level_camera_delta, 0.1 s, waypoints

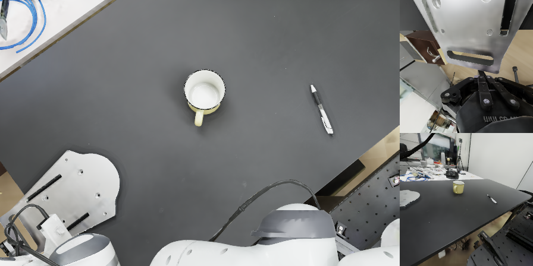R -424 968 -139, -58 81 12, 43 43 -79, 0. Camera 989, 0 99 15, 100 0 0

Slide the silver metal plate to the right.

R515502514512499488499
